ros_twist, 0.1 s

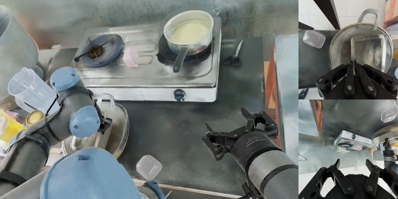R 307 1 310, 78 46 -43, -51 86 0, 87. L 338 444 118, -2 10 -99, 1 99 10, 5. Camera 11 -23 843, 51 34 -79, 20 -94 -27

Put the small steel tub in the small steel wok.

right_twist: {linear: {x: 0.000, y: 0.000, z: 0.000}, angular: {x: 0.00, y: 0.00, z: 0.00}}
right_gripper: {position: 0.088}
left_twist: {linear: {x: -0.004, y: 0.003, z: -0.001}, angular: {x: 0.00, y: 0.00, z: 0.00}}
left_gripper: {position: 0.002}
